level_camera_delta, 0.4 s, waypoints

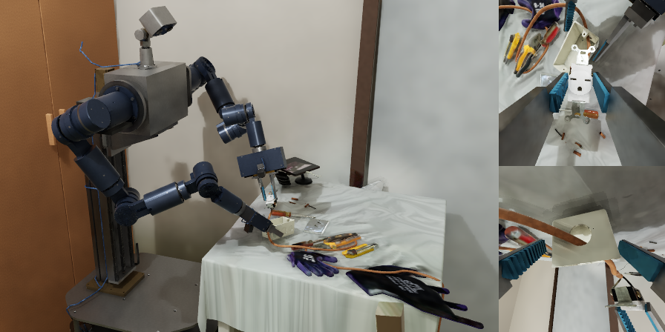R 75 828 1651, 66 64 39, -51 0 86, 92. L 71 746 1736, 22 91 -34, -93 30 21, 31. Camera 871, 0 34 94, 100 0 0

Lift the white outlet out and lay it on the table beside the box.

R473458483499500500499 L489528528478498482489
